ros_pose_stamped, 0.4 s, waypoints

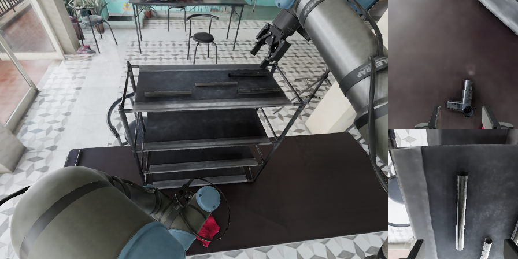R 660 -318 612, 0 42 -91, -100 0 0, 87. L 352 -56 58, 20 19 -96, 71 -71 0, 50. Camera 74 -4 945, 65 -13 -75, -13 -99 6
right_pose: {position: {x: 0.6602, y: -0.3185, z: 0.6116}, orientation: {x: -0.692, y: 0.689, z: 0.153, w: 0.153}}
right_gripper: {position: 0.0870}
left_pose: {position: {x: 0.3522, y: -0.0561, z: 0.0584}, orientation: {x: -0.915, y: -0.378, z: -0.130, w: 0.052}}
left_gripper: {position: 0.0504}

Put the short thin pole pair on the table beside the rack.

right_pose: {position: {x: 0.6600, y: -0.3185, z: 0.6100}, orientation: {x: -0.692, y: 0.689, z: 0.153, w: 0.153}}
right_gripper: {position: 0.0874}
left_pose: {position: {x: 0.3615, y: -0.0375, z: 0.0579}, orientation: {x: -0.896, y: -0.427, z: -0.118, w: 0.041}}
left_gripper: {position: 0.0499}
